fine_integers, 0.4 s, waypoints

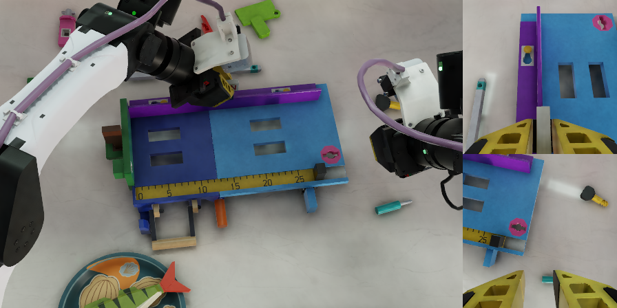R 324 -248 178, 46 17 -87, 34 -94 0, 20. L 446 -31 110, 6 -70 -71, -100 -10 1, 13. Camera 3 2 859, 40 -5 -91, -3 -100 4
32379,-24769,17800,-29088,-5103,-7610,1997,44587,-3102,11027,18601,-16815,7512,1332

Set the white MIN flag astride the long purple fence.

32446,-24757,17829,-29019,-5109,-7665,1986,44724,-2959,10853,18672,-16758,7514,0
